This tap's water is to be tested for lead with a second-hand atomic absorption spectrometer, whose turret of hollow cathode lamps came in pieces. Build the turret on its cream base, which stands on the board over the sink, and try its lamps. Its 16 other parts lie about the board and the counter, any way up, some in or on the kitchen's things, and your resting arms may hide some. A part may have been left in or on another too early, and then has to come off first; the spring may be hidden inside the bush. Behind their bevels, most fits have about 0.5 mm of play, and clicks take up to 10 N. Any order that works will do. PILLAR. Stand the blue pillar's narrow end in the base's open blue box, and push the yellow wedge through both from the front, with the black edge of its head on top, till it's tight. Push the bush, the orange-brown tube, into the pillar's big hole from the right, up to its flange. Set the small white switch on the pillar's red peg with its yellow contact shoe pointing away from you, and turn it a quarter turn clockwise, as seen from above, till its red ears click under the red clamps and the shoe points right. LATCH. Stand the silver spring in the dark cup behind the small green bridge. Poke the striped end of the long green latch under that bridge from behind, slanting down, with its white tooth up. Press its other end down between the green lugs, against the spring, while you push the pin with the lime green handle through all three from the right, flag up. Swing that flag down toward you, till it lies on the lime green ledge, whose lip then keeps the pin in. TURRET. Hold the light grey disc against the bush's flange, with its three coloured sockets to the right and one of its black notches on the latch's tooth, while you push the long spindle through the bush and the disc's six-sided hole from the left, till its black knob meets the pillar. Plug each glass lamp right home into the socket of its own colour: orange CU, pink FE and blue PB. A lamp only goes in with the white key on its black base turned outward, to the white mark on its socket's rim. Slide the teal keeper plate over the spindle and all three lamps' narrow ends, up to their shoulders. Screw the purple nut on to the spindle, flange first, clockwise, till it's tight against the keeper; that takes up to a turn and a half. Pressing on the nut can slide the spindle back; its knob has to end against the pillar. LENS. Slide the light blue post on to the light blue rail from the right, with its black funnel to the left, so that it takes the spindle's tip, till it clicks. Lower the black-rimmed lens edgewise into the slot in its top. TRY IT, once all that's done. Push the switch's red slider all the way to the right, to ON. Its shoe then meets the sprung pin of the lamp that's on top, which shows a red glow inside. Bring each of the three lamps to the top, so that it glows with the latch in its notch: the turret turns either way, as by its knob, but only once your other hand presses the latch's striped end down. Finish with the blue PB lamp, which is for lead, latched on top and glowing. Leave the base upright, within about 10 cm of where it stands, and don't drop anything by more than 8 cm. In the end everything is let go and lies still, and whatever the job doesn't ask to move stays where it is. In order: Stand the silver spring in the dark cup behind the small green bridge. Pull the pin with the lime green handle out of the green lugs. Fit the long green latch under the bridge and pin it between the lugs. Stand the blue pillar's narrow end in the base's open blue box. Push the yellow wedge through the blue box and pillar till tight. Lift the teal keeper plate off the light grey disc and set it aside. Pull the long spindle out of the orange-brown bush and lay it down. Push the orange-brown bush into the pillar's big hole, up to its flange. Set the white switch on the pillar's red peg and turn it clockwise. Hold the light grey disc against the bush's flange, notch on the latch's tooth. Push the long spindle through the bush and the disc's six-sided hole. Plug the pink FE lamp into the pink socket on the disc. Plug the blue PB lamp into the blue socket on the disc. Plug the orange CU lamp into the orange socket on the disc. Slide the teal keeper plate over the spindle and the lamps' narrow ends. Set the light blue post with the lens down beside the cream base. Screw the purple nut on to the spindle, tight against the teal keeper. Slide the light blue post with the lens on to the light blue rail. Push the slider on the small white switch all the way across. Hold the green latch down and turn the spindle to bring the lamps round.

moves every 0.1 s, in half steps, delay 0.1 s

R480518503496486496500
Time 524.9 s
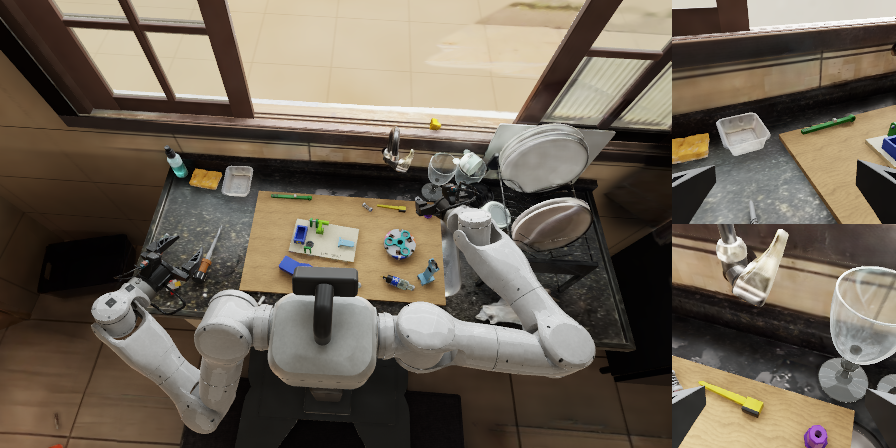C562 R575752411481559579597500524089e618706289 L396749368542528586590501456090e421765264

R462536507492474495500
R451550512490472495480
R449552512492474497480
R455544509494478498489
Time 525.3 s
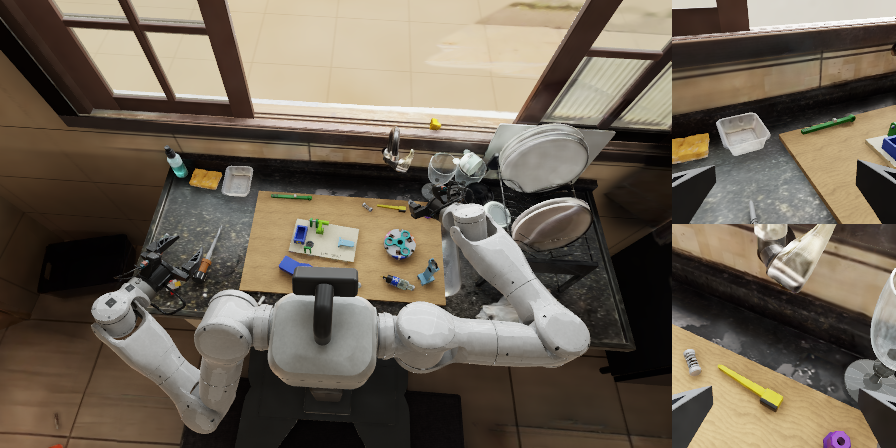C562 R568759412471563572592498540076e618708295 L396749368542528586590501456090e421765264

R457544509494480498482
R451550510494480496483
R450550508494480496490
R450550508494478498485
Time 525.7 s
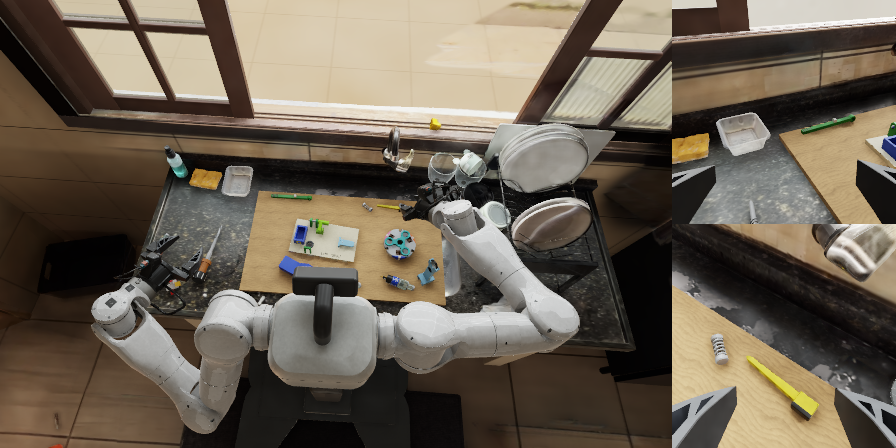C562 R559768414462567564585497553055e617711304 L396749368542528586590501456090e421765264

R449552510494478498486
R451548510494480498492
R457540509496478500500
R465536509498480500500
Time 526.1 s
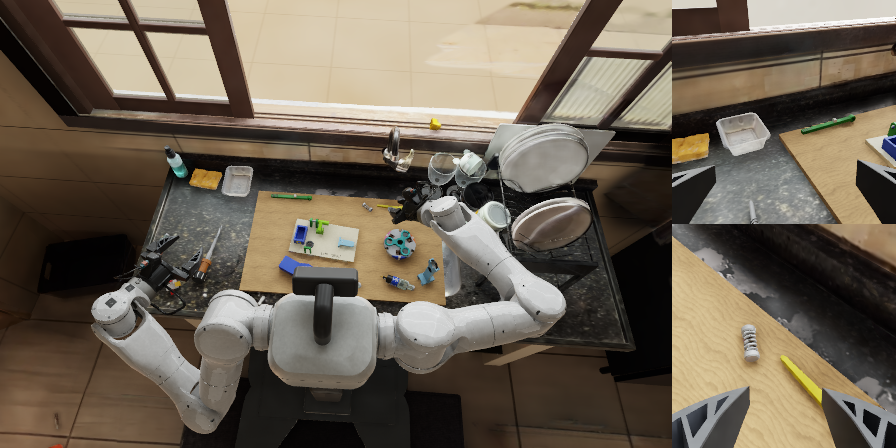C562 R549777416453569555575498566041e615715313 L396749368542528586590501456090e421765264

R470532506496484498500
R474526502496486500500
R486512503498492500500
R492510505500496500500
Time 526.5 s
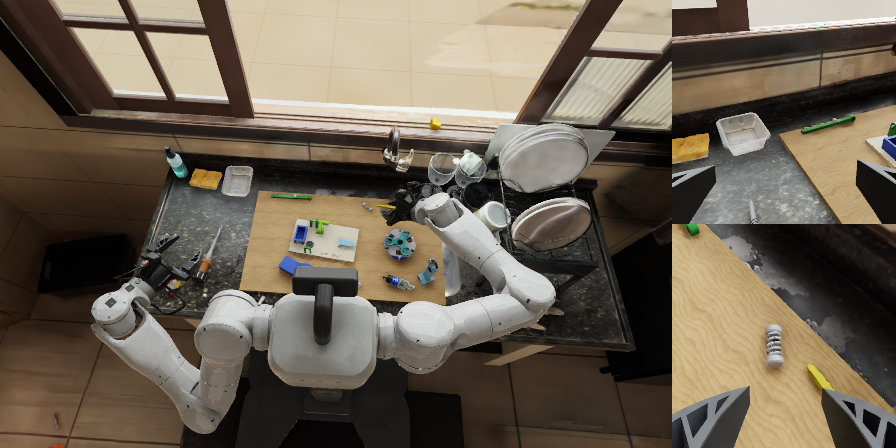C562 R543783417448570548568500574041e612718319 L396749368542528586590501456090e421765264

R488510507500494500500
R488512505
R488512505500496500500
R490512505500496500500
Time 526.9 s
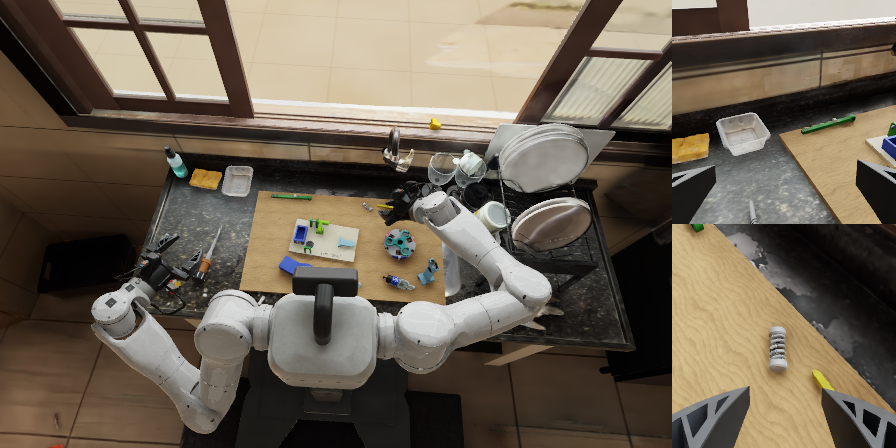C562 R542785418446570546565500576041e611719321 L396749368542528586590501456090e421765264

R490512503498496500500
R490512503498496500500
R492508501
R496504500
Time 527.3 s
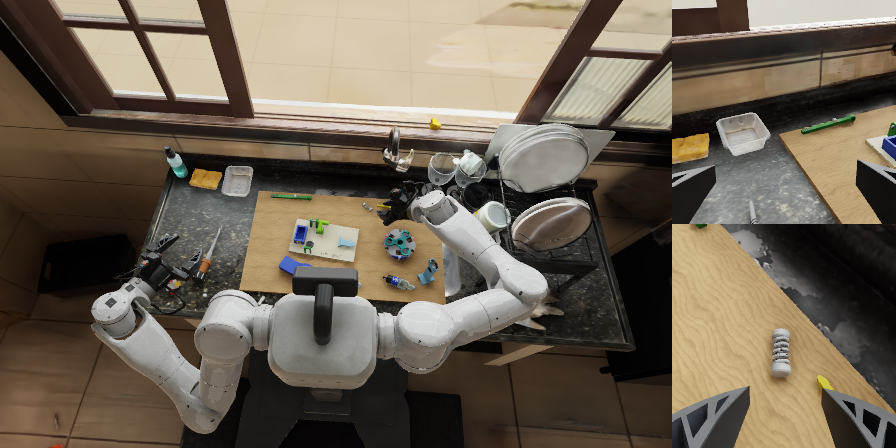C562 R540787419445571545563500577041e610720323 L396749368542528586590501456090e421765264

hold
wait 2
R484518507500498500500
R475532514
R475536514500498500500
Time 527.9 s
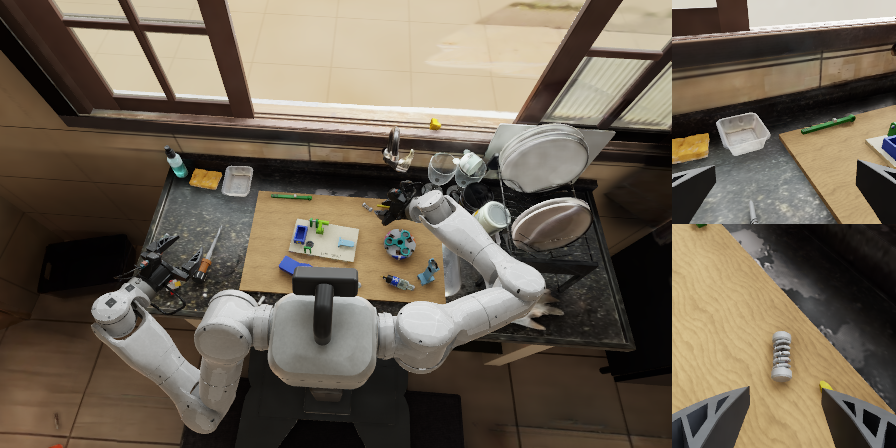C562 R538789420445571544563500578041e609721325 L396749368542528586590501456090e421765264

R481528513
R485522513
R487518511
R491514509
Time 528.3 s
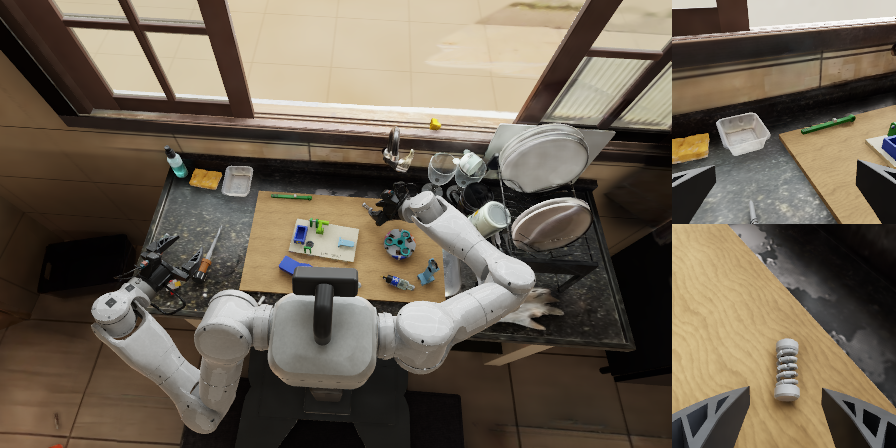C562 R534794423444571544562500578041e606723329 L396749368542528586590501456090e421765264

R494508504
R496508504
R494510506
R492512507
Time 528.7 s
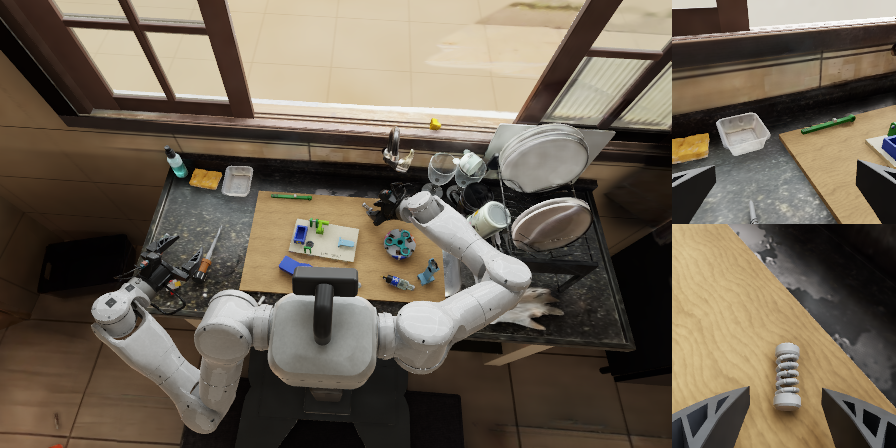C562 R533796424444571544562500578041e605725331 L396749368542528586590501456090e421765264

R492510507
R496508504
R498504502500500500460
R500502502500500500460
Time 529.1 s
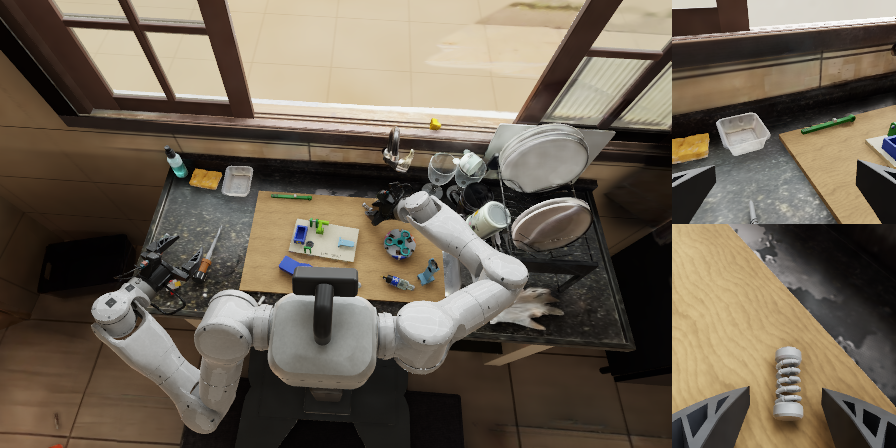C562 R531797425444571544562500578034e604725332 L396749368542528586590501456090e421765264

R500500502500500500475
R500500500500500500487
R500500500500500500487
R500500500500500500487
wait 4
R500484500
R500466500
